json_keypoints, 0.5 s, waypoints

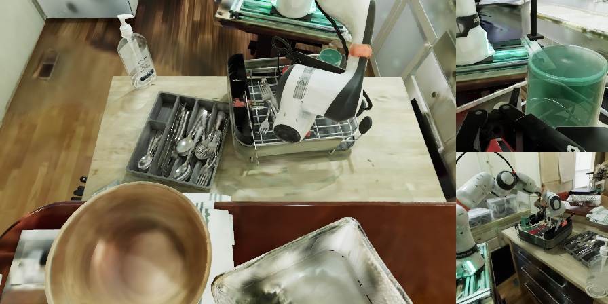R 422 162 151, -95 22 -21, 23 97 0, 84. Camera 1134 62 818, -45 -14 -88, -29 96 -1
{"arm": {"points": [536.6, 135.6, 175.5, 410.4, 111.8, 151.0, 434.2, 213.0, 150.5]}}

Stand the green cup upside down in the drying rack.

{"arm": {"points": [551.4, 130.8, 231.1, 425.0, 106.9, 206.8, 449.0, 208.5, 206.3]}}
